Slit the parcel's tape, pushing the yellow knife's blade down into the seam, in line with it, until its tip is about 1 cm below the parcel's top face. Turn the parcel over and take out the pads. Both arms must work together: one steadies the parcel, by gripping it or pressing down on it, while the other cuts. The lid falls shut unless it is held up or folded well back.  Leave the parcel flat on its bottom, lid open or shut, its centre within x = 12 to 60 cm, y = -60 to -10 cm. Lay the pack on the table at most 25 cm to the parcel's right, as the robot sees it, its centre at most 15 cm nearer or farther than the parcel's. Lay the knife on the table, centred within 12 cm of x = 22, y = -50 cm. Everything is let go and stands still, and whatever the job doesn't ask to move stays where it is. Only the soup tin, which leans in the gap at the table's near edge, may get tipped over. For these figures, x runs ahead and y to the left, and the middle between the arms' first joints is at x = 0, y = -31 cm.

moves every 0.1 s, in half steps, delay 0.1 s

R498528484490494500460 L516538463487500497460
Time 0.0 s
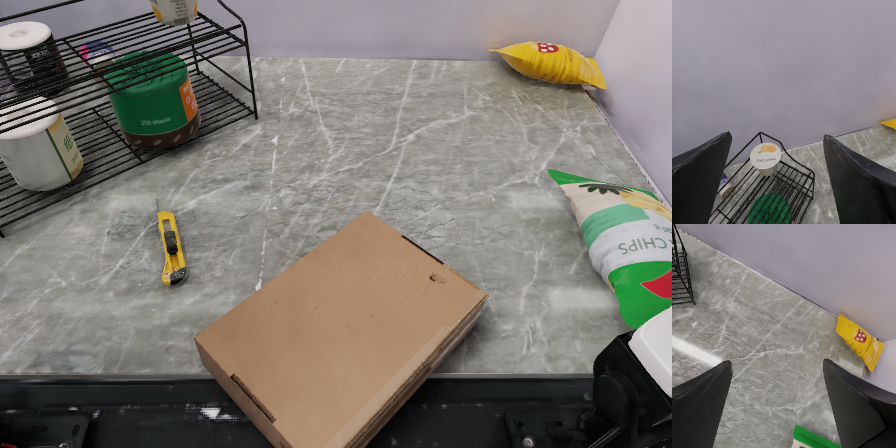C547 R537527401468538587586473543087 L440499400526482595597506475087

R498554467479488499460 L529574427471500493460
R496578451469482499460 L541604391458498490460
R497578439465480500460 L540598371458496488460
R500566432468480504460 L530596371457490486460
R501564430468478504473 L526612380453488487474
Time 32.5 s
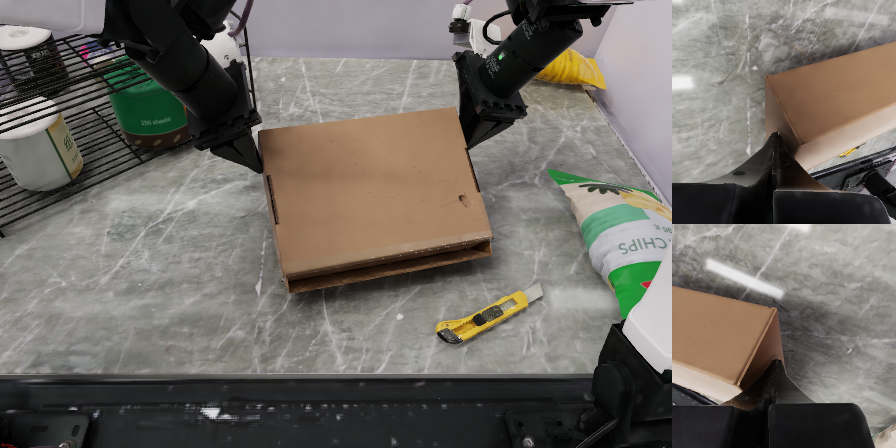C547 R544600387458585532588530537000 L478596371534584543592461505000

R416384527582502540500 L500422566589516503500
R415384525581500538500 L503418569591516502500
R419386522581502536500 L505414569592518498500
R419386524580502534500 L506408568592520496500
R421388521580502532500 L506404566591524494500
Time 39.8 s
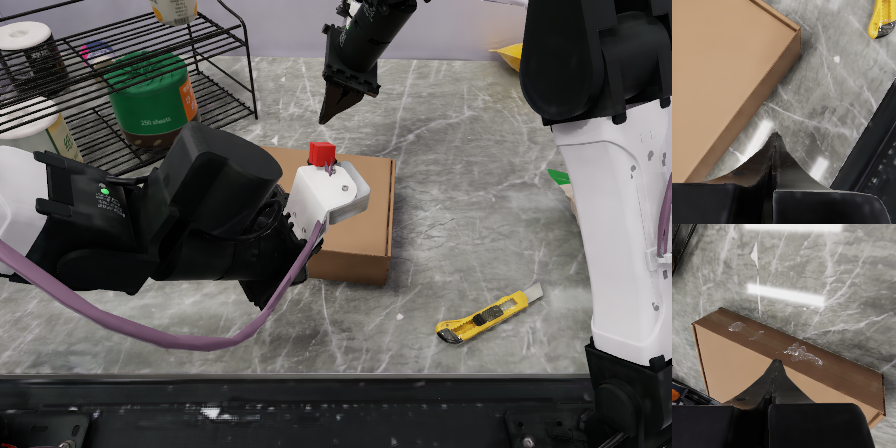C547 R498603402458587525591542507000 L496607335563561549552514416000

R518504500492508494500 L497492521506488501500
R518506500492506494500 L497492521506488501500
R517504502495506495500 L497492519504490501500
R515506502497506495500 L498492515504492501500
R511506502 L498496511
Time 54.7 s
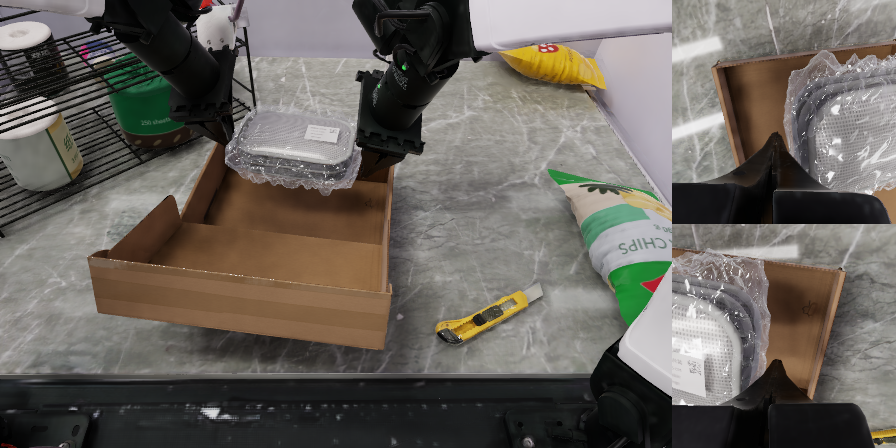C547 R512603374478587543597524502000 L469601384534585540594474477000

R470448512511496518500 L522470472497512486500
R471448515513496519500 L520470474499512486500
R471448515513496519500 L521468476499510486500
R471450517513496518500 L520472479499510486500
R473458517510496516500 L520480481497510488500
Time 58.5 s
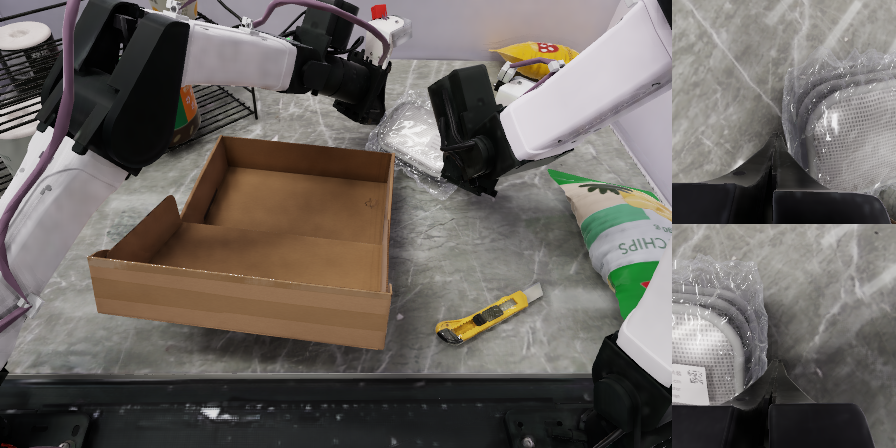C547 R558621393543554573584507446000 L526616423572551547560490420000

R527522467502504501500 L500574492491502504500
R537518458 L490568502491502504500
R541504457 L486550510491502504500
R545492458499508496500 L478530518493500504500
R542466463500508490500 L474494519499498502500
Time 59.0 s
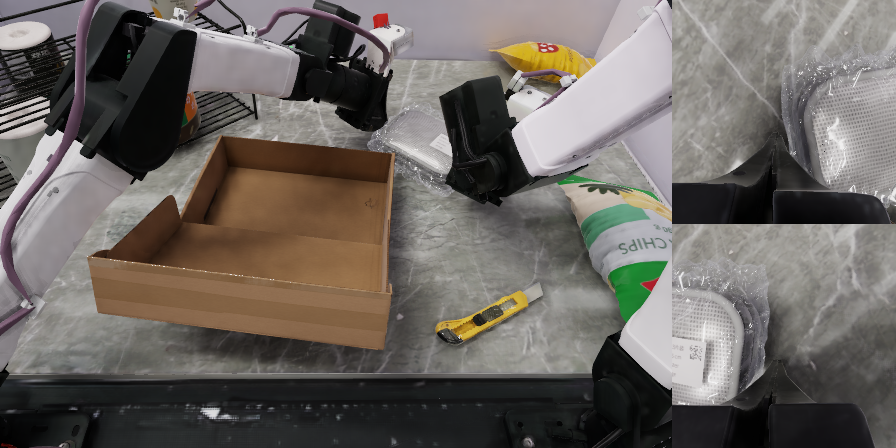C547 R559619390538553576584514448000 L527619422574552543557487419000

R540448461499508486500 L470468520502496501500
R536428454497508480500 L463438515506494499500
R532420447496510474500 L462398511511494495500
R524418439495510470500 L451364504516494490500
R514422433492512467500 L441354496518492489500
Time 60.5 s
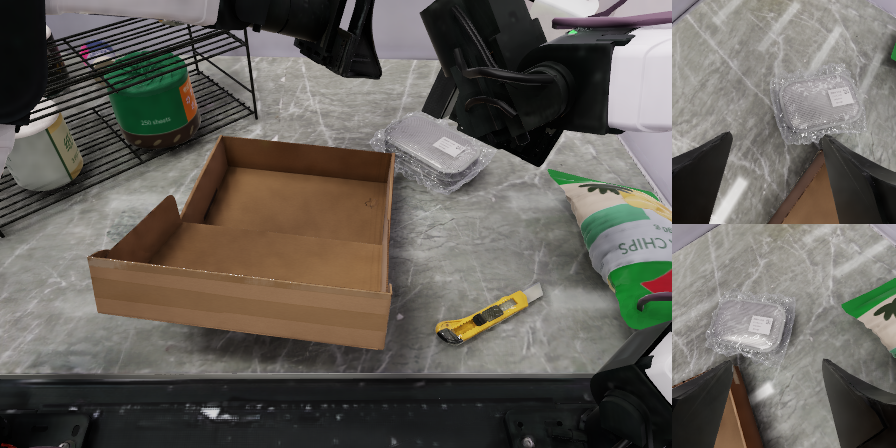C547 R550581374540539583586514451085 L513585413580540546554488417085

R535518483495514479500 L476506518504490501500
R535518483495514479500 L476506518504490501500
R531518484495512481500 L478504518504492501500
R526516488496510484500 L483500514504492501500
R518516491495508489500 L490496511504494501500
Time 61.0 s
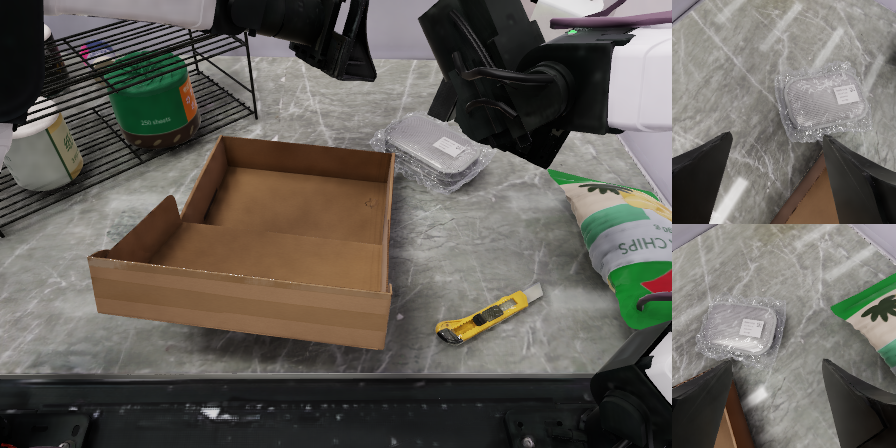C547 R552581373546537581585510448085 L510586414579540548556488418085

R513516493496504491500 L497496505
R507514496497502495500
R503508497
L501504498
L503504497
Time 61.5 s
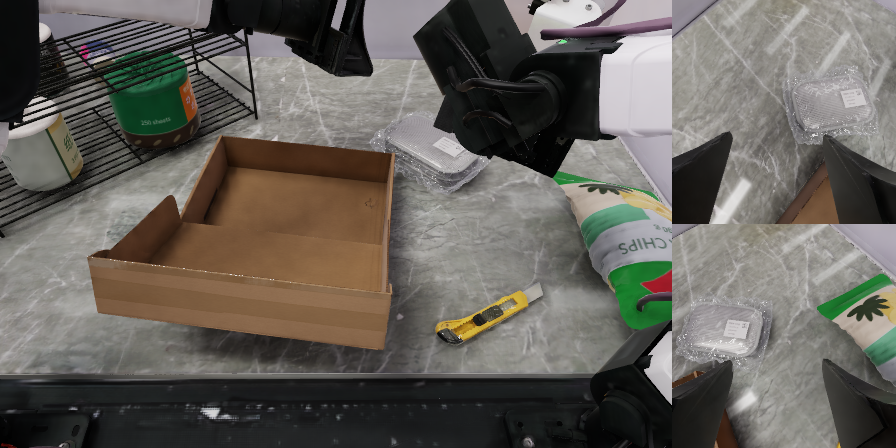C547 R554583372549537579584505446085 L510585415577539550558490419085

R497498503 L503504497
R497498503 L503504497
R497498503 L503504497
R497498503 L503504497
R497498503 L501504498
R497498503
L501504498
L501504498
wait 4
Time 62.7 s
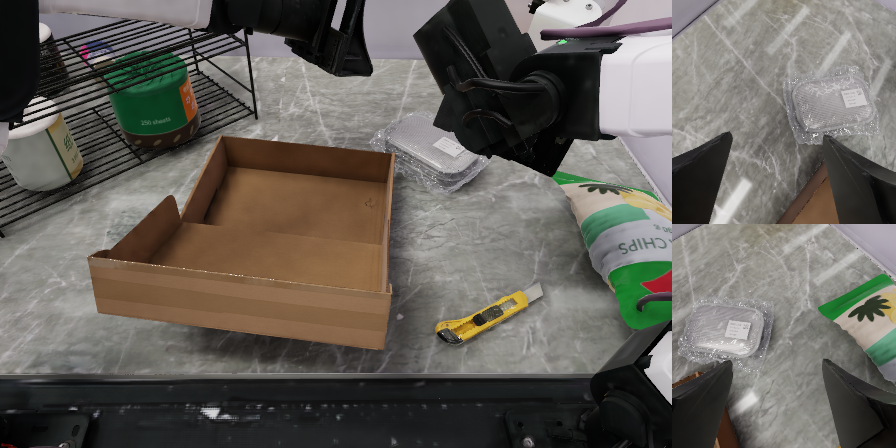C547 R554583372549537579584506446085 L509585415577539550558490419085

hold
hold
hold
hold
hold
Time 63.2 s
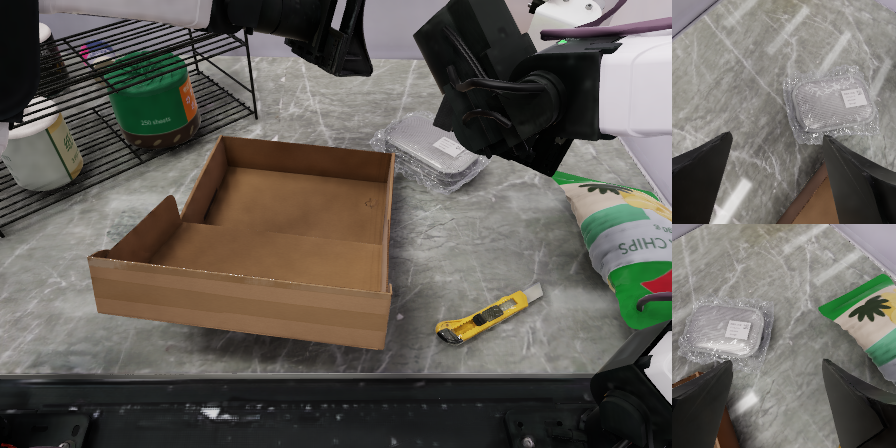C547 R554583372549537579584506446085 L509585415577539550558490419085

hold
hold
hold
hold
hold
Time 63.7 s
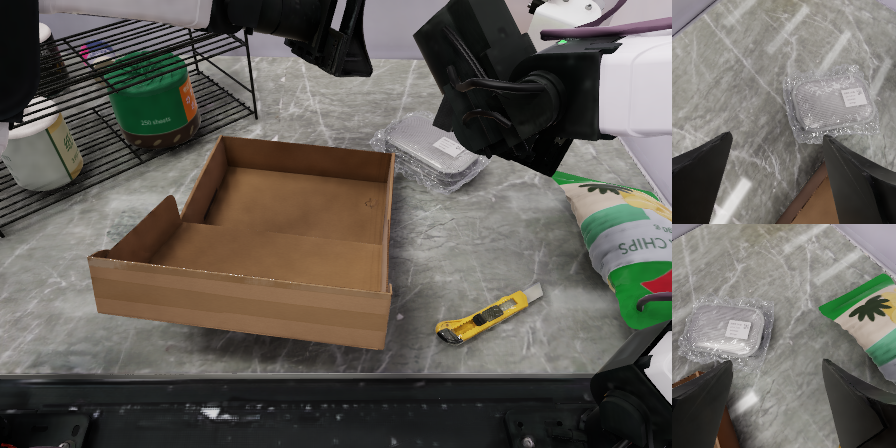C547 R554583372549537579584506446085 L509585415577539550558490419085

done
